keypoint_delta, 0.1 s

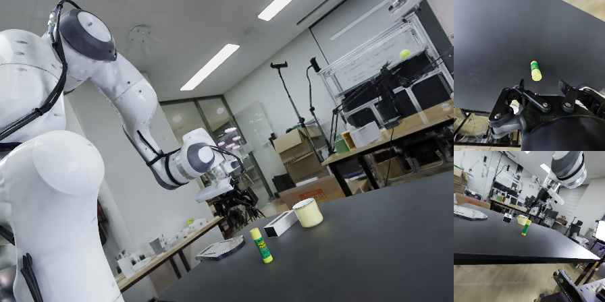R -17 179 889, 8 98 18, -87 -2 49, 85. Camera 333, 3 -7 100, 90 44 0

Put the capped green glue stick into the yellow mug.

R505505507507498506503502499
